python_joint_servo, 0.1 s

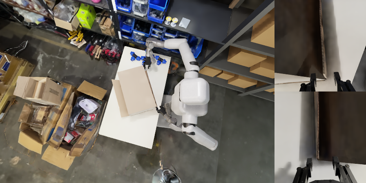R joints 32 67 -56 -60 13 -56 64, 343 -369 172, -1 67 -74, 85 39 35, 39. L joints 59 18 15 -131 41 8 -31, 165 44 153, 48 -58 -66, -87 -40 -28, 34. Camera 369 239 1588, 3 -23 -97, -99 -14 0
right.servo_j([0.556, 1.168, -0.974, -1.039, 0.233, -0.979, 1.111])
right.gripper.move(0.039)
left.servo_j([1.024, 0.320, 0.265, -2.290, 0.722, 0.135, -0.543])
left.gripper.move(0.034)

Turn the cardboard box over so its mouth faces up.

right.servo_j([0.540, 1.139, -0.978, -1.029, 0.192, -0.973, 1.076])
right.gripper.move(0.038)
left.servo_j([0.979, 0.300, 0.305, -2.255, 0.750, 0.140, -0.536])
